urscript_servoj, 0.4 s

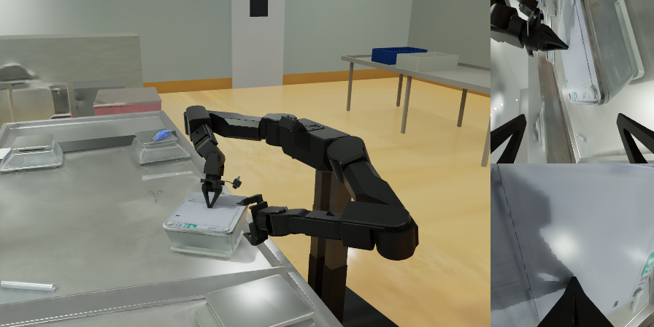R joints -91 49 97 -123 -37 50 46, 454 -137 133, 30 29 -91, 62 66 42, 0. L joints 63 -65 -80 123 -23 -10 20, 450 105 184, 21 -93 -29, -6 29 -96, 99. Torso joints 120. Base. Camera 1086 1241 843, -46 -82 -34, -87 49 0
servoj([-1.5810, 0.8597, 1.6843, -2.1461, -0.6451, 0.8768, 0.7992]) # right
rq_move(255) # right
servoj([1.0985, -1.1385, -1.3931, 2.1514, -0.4026, -0.1770, 0.3425]) # left
rq_move(2) # left
set_torso([0.120])
set_base([0.000, 0.000, 0.0000])

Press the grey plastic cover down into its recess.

servoj([-1.6139, 0.8485, 1.6865, -2.1250, -0.7155, 0.9270, 0.7938]) # right
rq_move(0) # left
set_base([0.000, 0.000, 0.0003])
